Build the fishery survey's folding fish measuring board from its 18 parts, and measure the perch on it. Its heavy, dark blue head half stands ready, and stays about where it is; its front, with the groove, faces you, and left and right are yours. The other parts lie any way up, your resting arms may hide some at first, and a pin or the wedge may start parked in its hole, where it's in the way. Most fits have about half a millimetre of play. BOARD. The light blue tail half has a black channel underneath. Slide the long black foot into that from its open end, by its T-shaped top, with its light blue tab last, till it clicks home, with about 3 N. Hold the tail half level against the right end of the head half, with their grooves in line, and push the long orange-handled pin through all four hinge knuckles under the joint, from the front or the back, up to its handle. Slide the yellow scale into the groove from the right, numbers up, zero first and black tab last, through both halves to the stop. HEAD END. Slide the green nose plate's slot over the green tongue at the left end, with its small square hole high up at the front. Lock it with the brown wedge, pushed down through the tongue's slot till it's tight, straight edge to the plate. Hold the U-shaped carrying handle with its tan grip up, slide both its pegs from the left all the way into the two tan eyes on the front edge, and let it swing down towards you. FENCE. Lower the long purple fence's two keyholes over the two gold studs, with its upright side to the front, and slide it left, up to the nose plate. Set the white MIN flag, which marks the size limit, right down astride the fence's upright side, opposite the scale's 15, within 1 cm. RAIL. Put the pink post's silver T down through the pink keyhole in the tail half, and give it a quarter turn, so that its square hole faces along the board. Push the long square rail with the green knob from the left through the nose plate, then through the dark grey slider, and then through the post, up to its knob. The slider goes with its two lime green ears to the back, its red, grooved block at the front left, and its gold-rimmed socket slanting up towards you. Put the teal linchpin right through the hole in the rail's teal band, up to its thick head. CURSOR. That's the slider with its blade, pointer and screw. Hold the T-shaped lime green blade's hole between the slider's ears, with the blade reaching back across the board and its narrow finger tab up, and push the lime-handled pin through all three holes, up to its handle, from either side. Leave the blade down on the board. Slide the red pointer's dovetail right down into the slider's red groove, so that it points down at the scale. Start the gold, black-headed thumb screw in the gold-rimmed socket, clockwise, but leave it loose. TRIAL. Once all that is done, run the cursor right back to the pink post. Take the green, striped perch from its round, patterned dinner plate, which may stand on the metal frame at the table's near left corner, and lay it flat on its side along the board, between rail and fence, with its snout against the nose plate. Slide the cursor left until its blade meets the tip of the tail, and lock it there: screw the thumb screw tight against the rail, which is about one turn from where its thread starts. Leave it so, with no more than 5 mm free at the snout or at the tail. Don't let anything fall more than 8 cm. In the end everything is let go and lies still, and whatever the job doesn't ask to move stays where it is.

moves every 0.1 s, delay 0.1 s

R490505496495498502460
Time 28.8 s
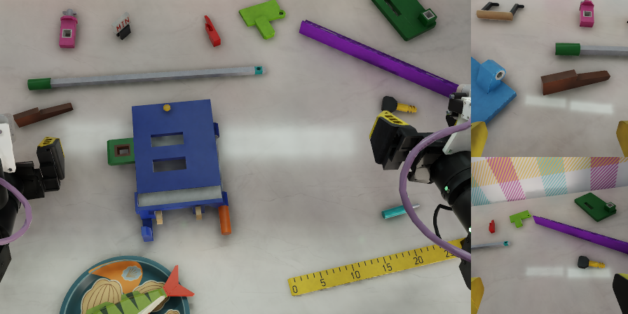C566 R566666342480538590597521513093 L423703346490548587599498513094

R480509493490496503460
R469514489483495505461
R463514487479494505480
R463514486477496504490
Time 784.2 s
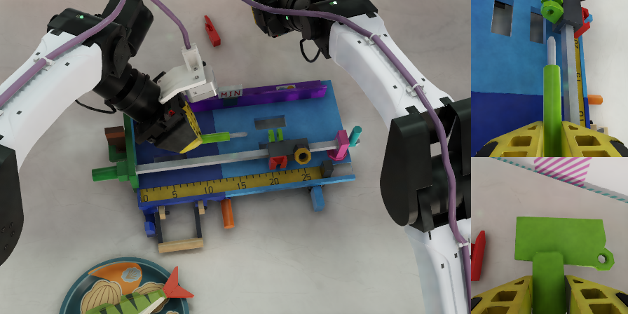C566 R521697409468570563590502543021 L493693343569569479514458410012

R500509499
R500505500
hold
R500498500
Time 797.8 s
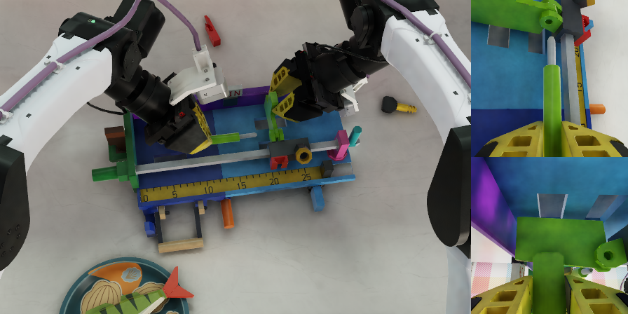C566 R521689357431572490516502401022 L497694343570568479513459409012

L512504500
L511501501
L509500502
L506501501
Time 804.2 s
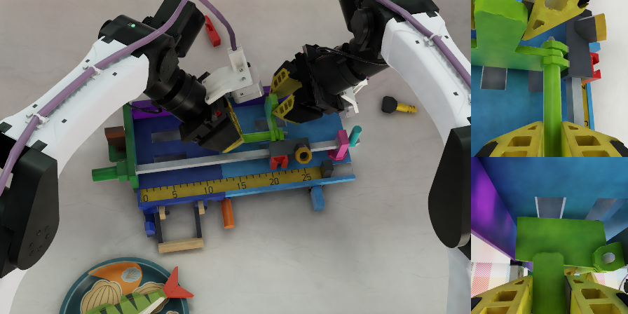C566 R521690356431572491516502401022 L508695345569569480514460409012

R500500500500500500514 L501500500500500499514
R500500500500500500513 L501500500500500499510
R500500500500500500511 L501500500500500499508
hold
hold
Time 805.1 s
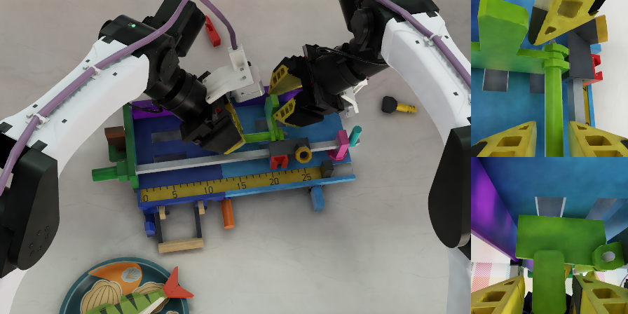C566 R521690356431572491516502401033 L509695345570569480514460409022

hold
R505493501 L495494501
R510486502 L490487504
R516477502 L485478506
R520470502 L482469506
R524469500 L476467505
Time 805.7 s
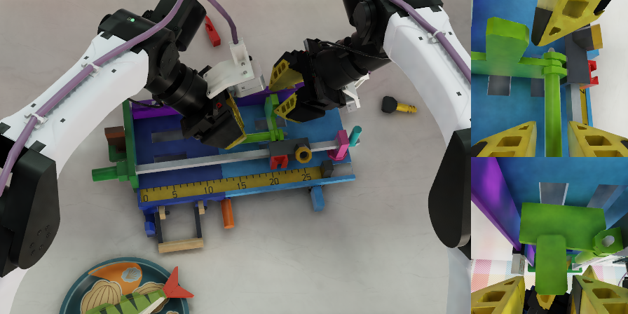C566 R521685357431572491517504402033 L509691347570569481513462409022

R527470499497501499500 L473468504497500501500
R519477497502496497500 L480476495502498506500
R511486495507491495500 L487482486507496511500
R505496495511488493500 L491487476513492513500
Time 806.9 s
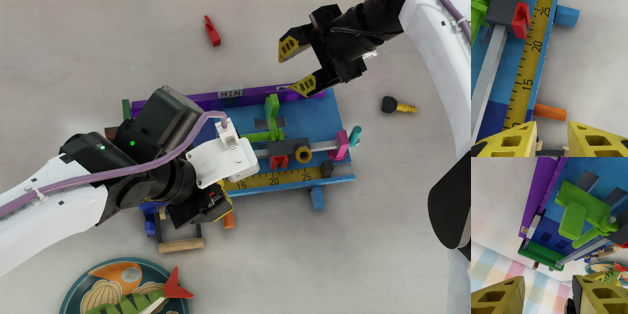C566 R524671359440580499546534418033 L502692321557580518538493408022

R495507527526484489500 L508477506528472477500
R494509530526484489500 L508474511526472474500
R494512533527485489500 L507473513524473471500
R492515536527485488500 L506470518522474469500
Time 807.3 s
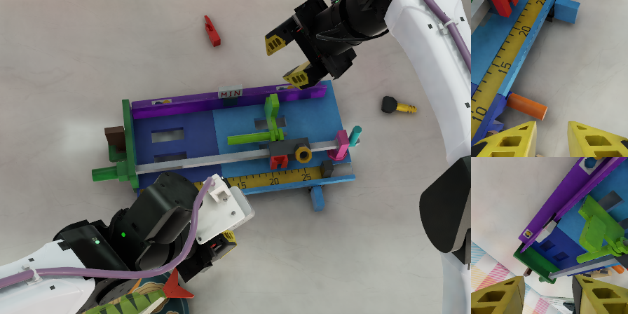C566 R520671363445583507560546434033 L503699313560569540553503415022

R491519537526485488500 L505467520521474467500
R491523537525485487500 L506464523518479472500
R491528538524485486500 L504466522514485479500
R490533540524486486500 L501465521511488485500
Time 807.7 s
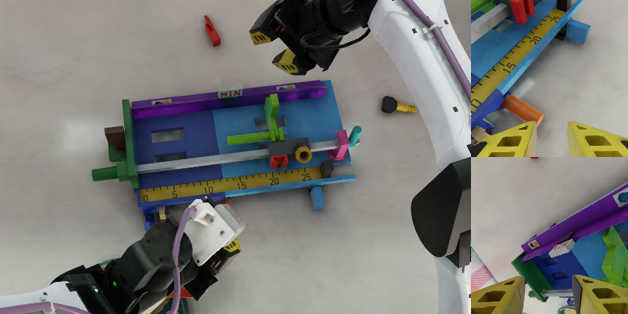C566 R516671368448584518572554456033 L505700312563552557566501425022

R490538541523486485500 L500469517509491488500
R490542541523486485500 L497477513507492492500
R490544541523487484500 L497480512507493494500
R491545541523487484500 L496484510506494495500
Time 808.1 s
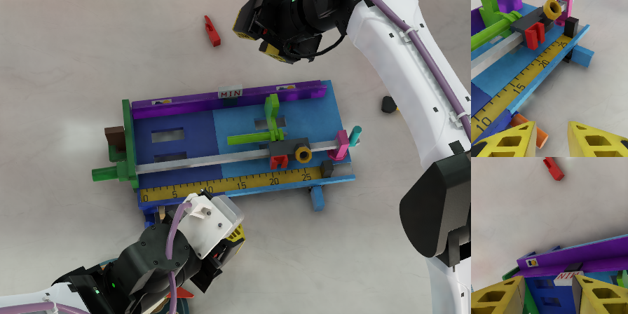C566 R511674375452583528582554480033 L506695315564544563570500429022

R491544541524488484500 L497487506504496497500
R491544541524488484500 L498491503502498498500
R491544540525488483500 L499494501
R491543540525488483500 L500494500
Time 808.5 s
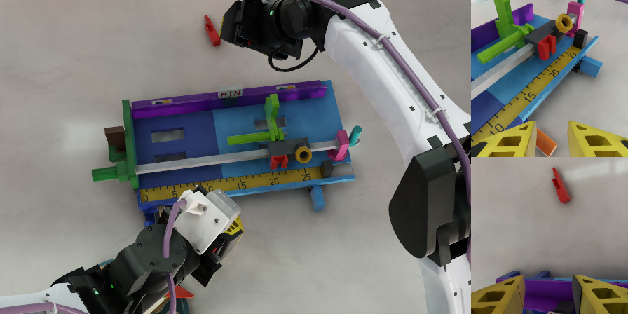C566 R507682381456582537588547501033 L505693317562540567573501432022

R492543538525489483500 L500495500
R493542537525489483500 L500497500
R495540535525490483500
R498534531520494486500
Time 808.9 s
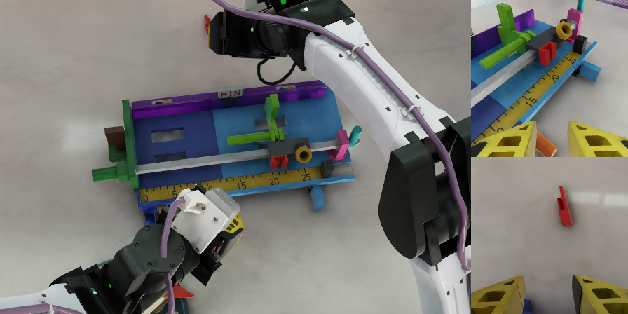C566 R504689386460579547592534522033 L505692317563539568573500432022

R500531528519495487500
R500529526518496488500
R501530524517496489500
R501528521515497490500
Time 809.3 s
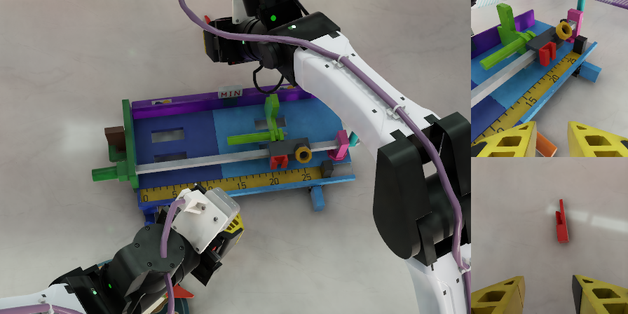C566 R503694390463575555592522533033 L505692317563539568573500432022

R501527520514498491500
R502527519514498491500
R502527518514498490500
R503528517514499490500
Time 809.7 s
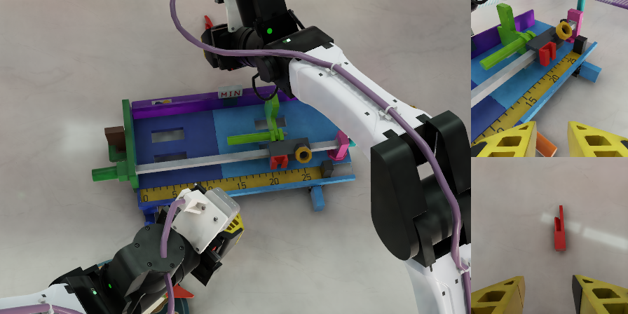C566 R502697391464571560591513540033 L505692317563539568573500432022

R502524516511500492500
R503521515509501494500
R504518515507502495500
R504520514506503496500
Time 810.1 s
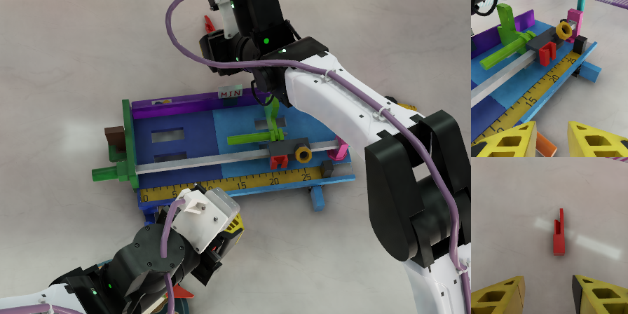C566 R501698392464569563590506543033 L505692317563539568573500432022

R505521513504503496500
R505522512504503496500
R504520509503503497500
R503511507503502498500
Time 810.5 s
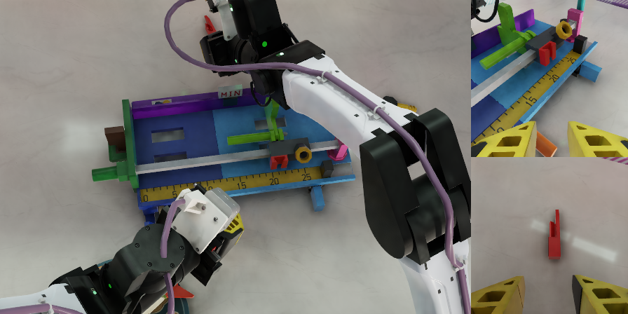C566 R502702394467568565590503543033 L505692317563539568573500432022

R501501506503501500500
R500494505
R499495503
R500498501
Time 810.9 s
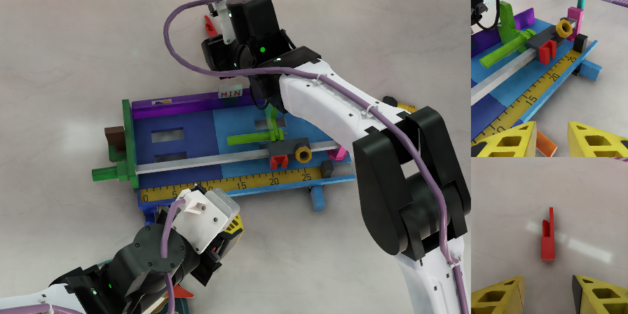C566 R502704395468567567591501542033 L505692317562539567573500432022

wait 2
R499503504
R497508508
R495512513
R494512515
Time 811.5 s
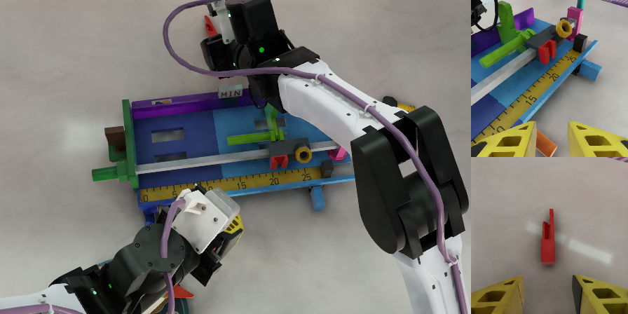C566 R502705396468567567591501542033 L505692317563539567573500432022

R496506511
R497503510
R497502509
R497503510
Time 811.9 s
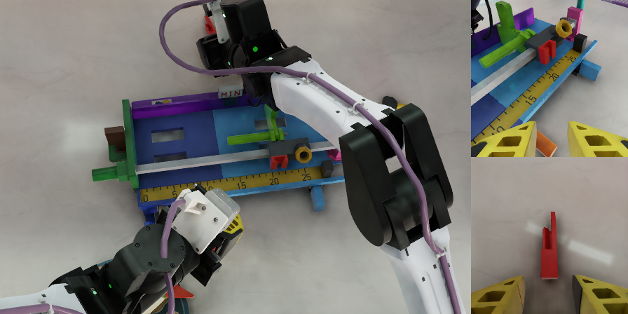C566 R500708400468566568591501542033 L505692317563539567573500432022

R499506507
R500507506
R501507505
R501508505497500499500
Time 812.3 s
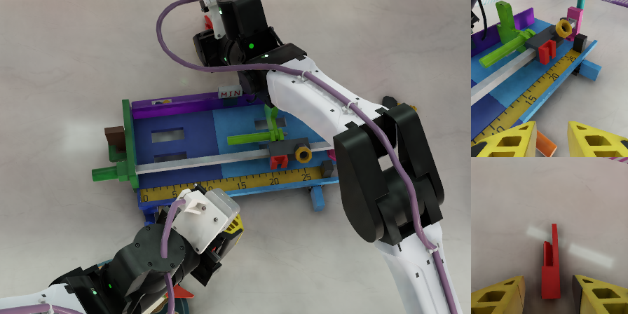C566 R498709402468565569591501542033 L505692317563539567573500432022

R501508504497500499500
R502507502496500499500
R503506499496500499500
R503504498496500499500
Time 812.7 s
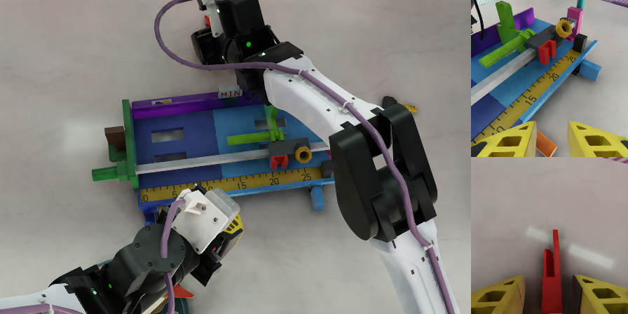C566 R498711404468565569591501542033 L505692317563539567573500432022

R502503498497500499500
R503503499497500499500
R502503499
R501503499
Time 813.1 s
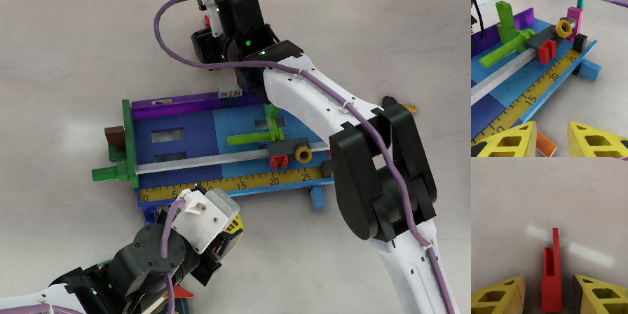C566 R498711404468566568591501542033 L505692317563539567573500432022

R500503498
R500502499
hold
hold
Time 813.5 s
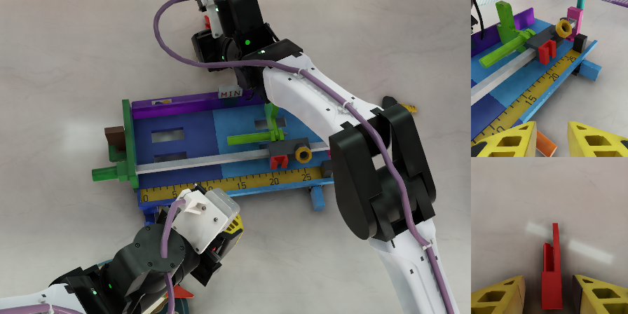C566 R498712403469567567591501542033 L505692317563539567573500432022

R499499500500500501467
R499499500500500501467
R500499501500500501488
R500499501501500501488
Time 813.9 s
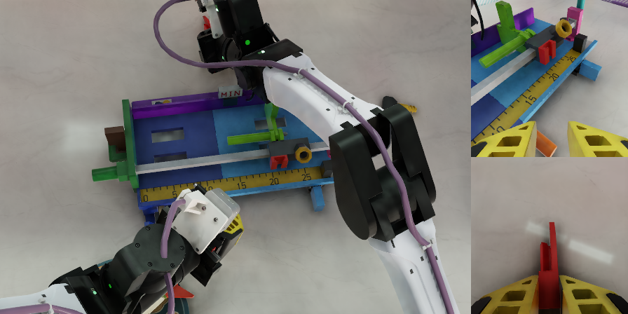C566 R498712403469567567591501542012 L505692317563539567573500432022

R500499501501500501488
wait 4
R500492501
R500486500
R500475500
R500465500
R515466503
R529467506500500500490
R533469507
R541469507
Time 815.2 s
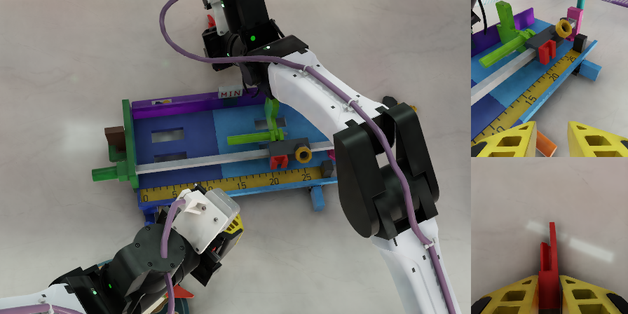C566 R502711404469568566591502541012 L505692317563539567573500432022

R541470505
R538471503502497500490
R538470504503496500490
R540470506504497501490
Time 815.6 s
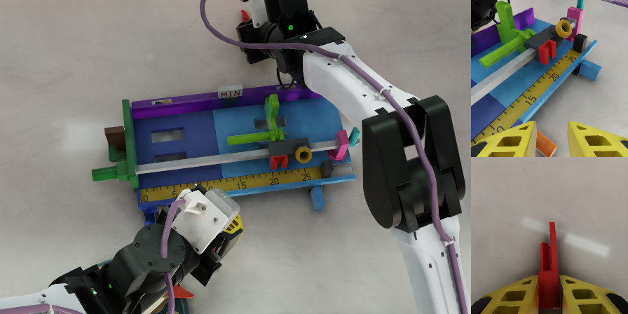C566 R516711407471570565592502539012 L505692317563539567573500432022

R539471506504497501490
R539471507505497501490
R539472508505497500490
R532472506505496500490
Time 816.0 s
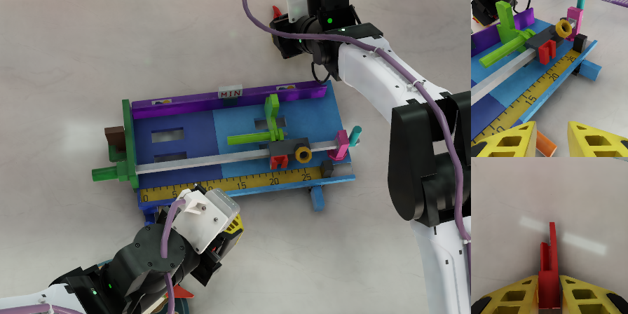C566 R531711410471570565592503539012 L505692317563539567573500432022

R529472505504496500490
R524473503504496500490
R519473502504496501490
R511474501504496501490
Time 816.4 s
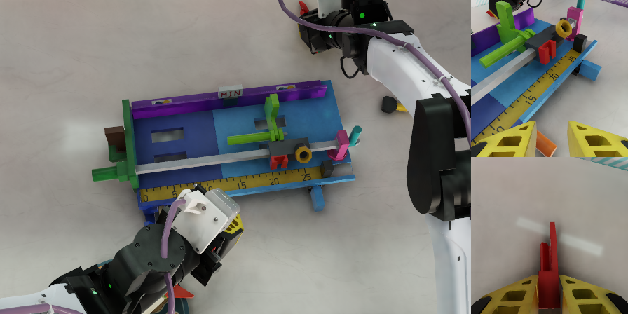C566 R542711413471570566592502538012 L505692317563539567573500432022

R508478500503496501490
R505481500503497500490
R504484500503497500490
R504485500503497500490
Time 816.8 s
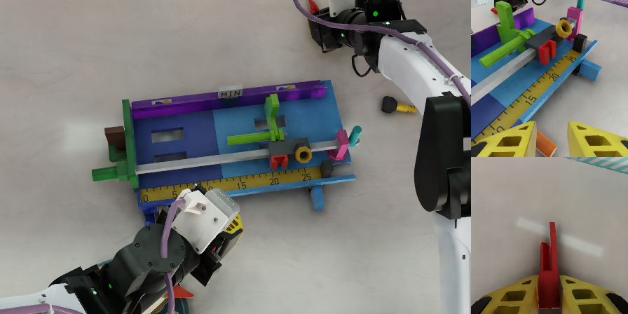C566 R546711413470569566592502539012 L505692317563539567573500432022

R502487500503497500490
R501491500503498500490
R499494500503498500490
R499496499503498500490
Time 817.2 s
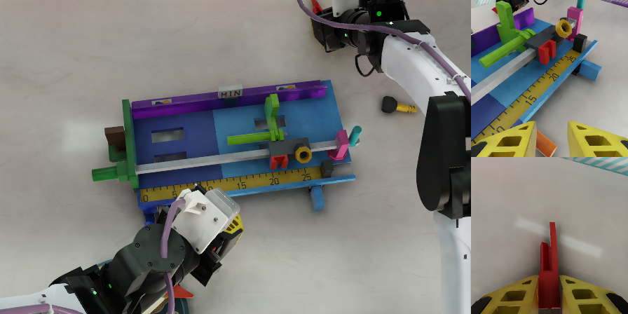C566 R547711413470569566592502540012 L505692317563539567573500432022

R498494500502498500490
R498493500
R499494499
R498494499
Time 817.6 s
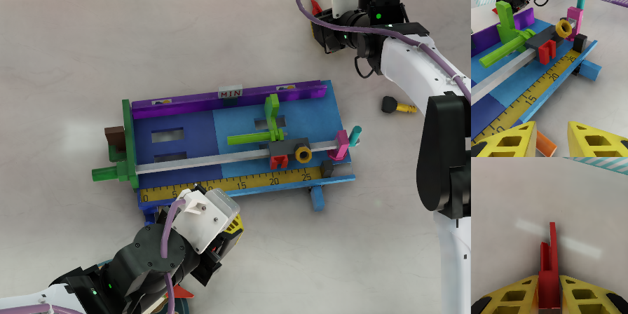C566 R547711414470568566592502540012 L505692317563539567573500432022

R498493499
R499494499
R499494499
R500494499
R500494500
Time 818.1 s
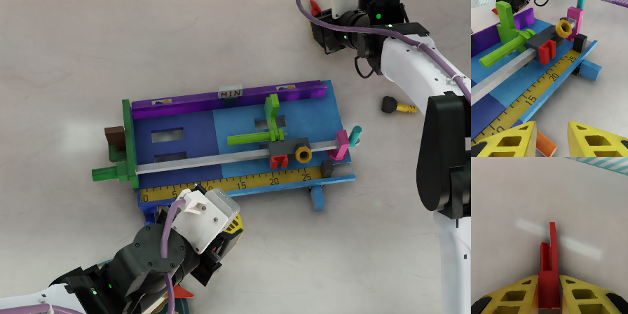C566 R546711413469568566591501541012 L505692317563539567573500432022

R500494500
R500494500
R500494500
R501494500
R500495500
R500495500
R500495500
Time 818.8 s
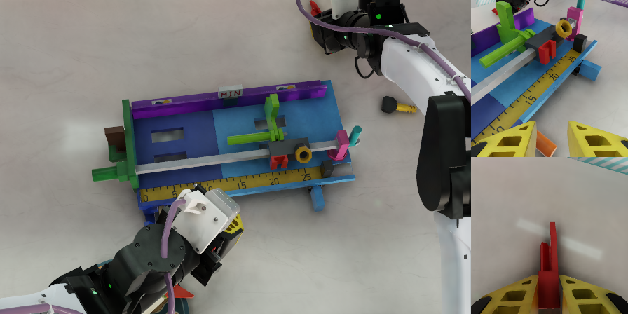C566 R546711413469568566591501542012 L505692317563539567573500432022

R500495501
R500495501
R500497501
hold
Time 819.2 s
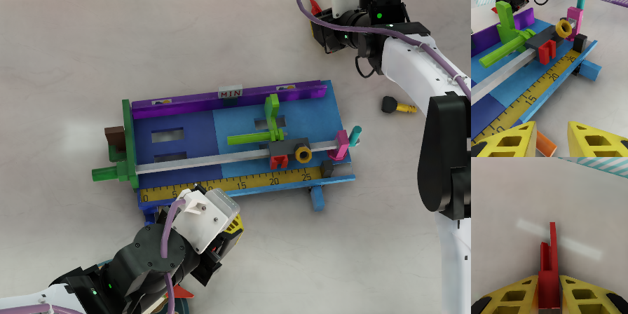C566 R546710413469568566591501542012 L505692317563539567573500432022

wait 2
R499501500
R498503500
R497505500
R496507500
R496507499
R496506500
R497506500
R497505500
R497505500
R497506500
R499505501
R499504501
R499504501
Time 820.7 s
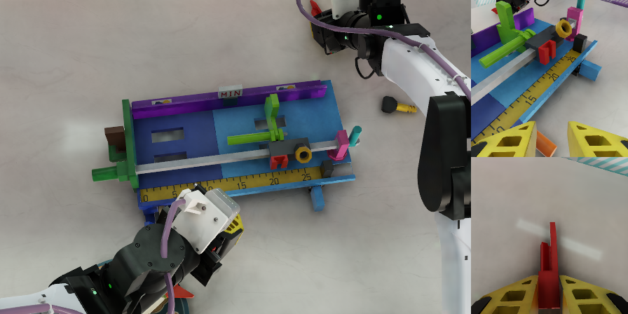C566 R546711413469568566591501542012 L505692317563539567573500432022

R500505500
R500505500
R500505499
R500505499
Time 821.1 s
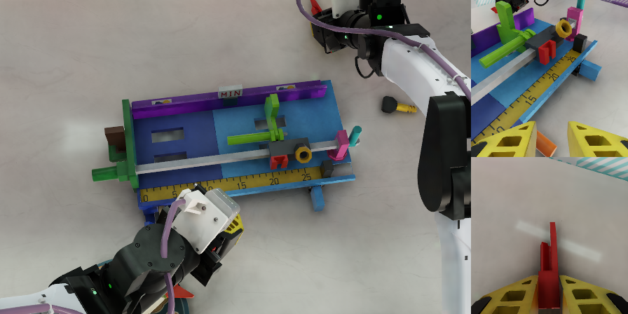C566 R546710413468567567591501542012 L505692317563539567573500432022

R500505499499501500515
R500505499499500500515
R499505499499500500513
R499505499
R499504499
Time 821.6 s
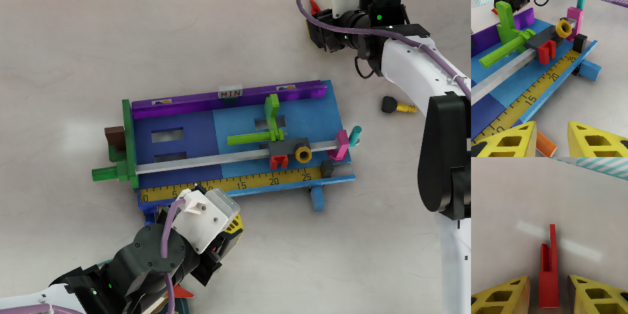C566 R546711413468567567591501541026 L505692317563539567573500432022

R499504499
R501502500504500502500
R503500500508500504500
R504497500514500506500
R504492501517500508500
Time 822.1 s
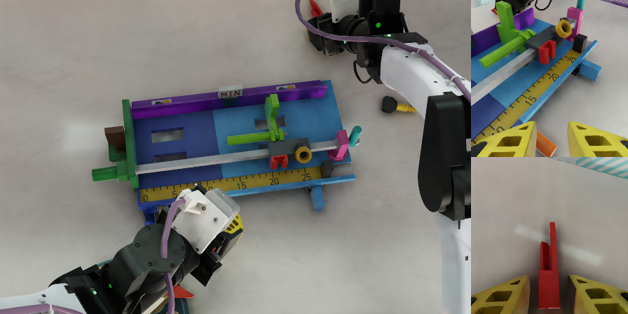C566 R546712414468563571591500541026 L505692317563539567573500432022

R502492501519499510500
R500491501520498511500
R501491501519498510500
R501490501518498510500
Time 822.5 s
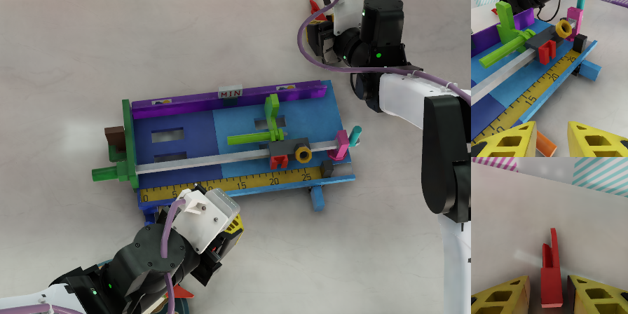C566 R546712413464546581592500540026 L505692317563539567573500432022

R502490503513498507500
R503493504509498505500
R504497504505498503500
R505501502503499502500
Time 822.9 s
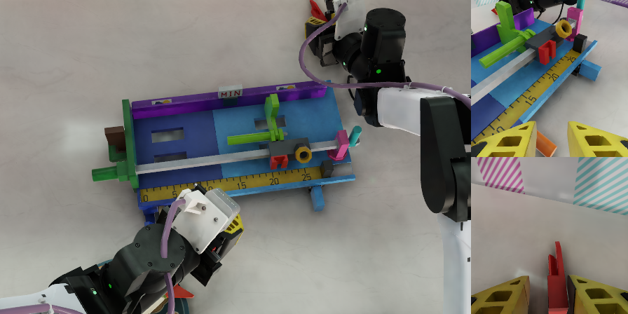C566 R545708413461534586591501541026 L505692317563539567573500432022

R506505501
R506507500
R506508500
R503506499
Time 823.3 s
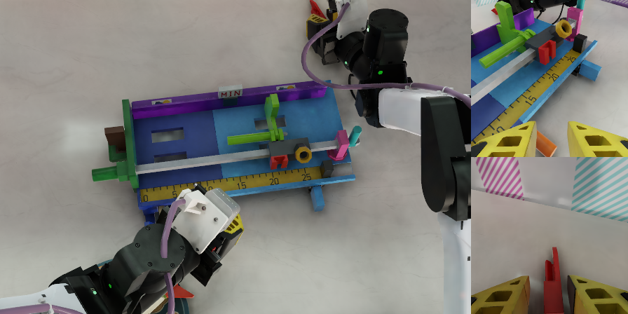C566 R546708414461532586591501541026 L505692317563539567573500432022

R500502499
R498499500
R498499500
hold
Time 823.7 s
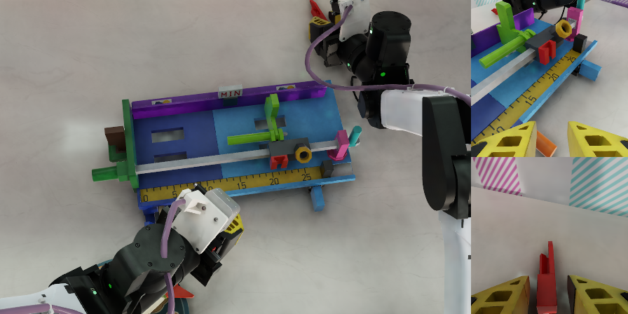C566 R546709414460532586591502541026 L505692317563539567573500432022

hold
R497501499
R496503499
R497503499
R499503499
R500504499
R500504499
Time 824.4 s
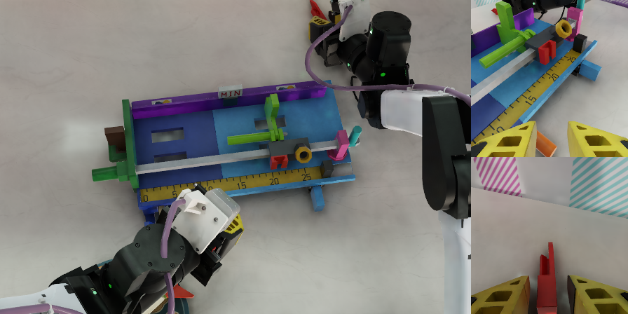C566 R546709414460532586591502541026 L505692317563539567573500432022

R499504500
R499504499
R500503500
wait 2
R500500500500500500474
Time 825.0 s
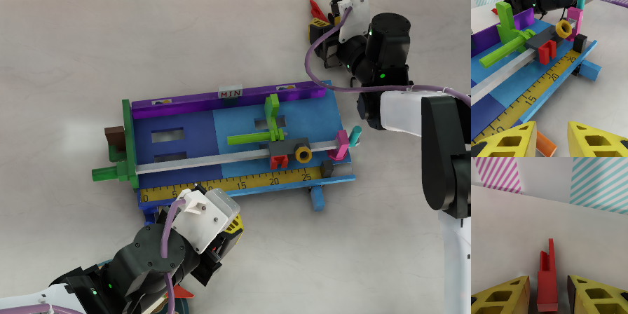C566 R546710414460532586591502541026 L505692317563539567573500432022

R499500500500500500474
R500500500500500500489
R500500500500500500489
R500500500500500500489
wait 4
R500490500
R500480500
R500465500
R500451499
